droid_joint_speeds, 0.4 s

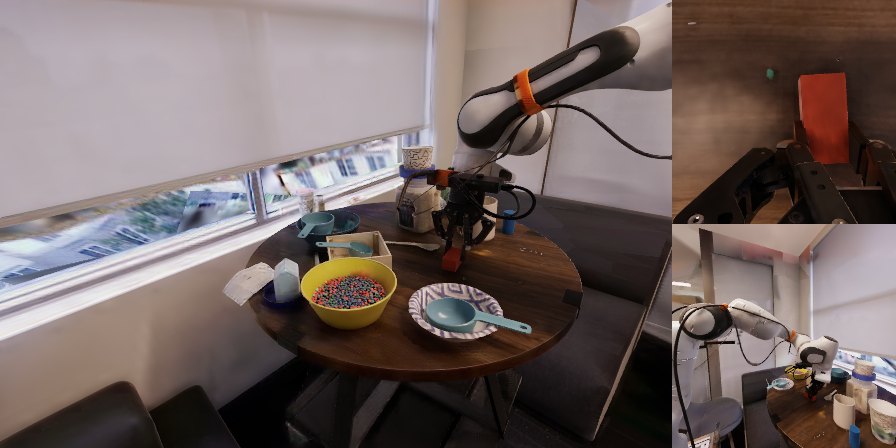R joints -2 14 -7 -107 21 115 65, 599 -15 30, -2 33 -94, 99 12 1, 31. Camera 299 618 392, 68 -63 -38, -70 -71 -8

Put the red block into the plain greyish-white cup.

[0.12, -0.28, 0.02, -0.08, -0.54, 0.13, -0.04, 1.00]
